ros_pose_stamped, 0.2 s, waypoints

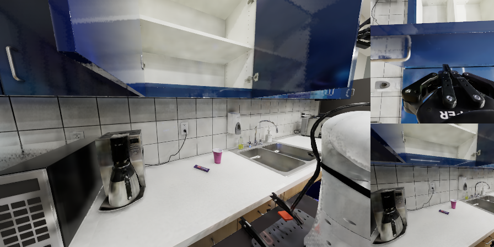R 170 -460 799, 86 51 -2, 3 -1 100, 0. Camera -48 442 497, 92 -37 -13, -38 -93 -4
pose: {position: {x: 0.1701, y: -0.4599, z: 0.7990}, orientation: {x: 0.359, y: 0.616, z: 0.612, w: 0.341}}
gripper: {position: 0.0003}

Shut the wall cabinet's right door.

pose: {position: {x: 0.1701, y: -0.4104, z: 0.7960}, orientation: {x: 0.353, y: 0.619, z: 0.609, w: 0.347}}
gripper: {position: 0.0000}
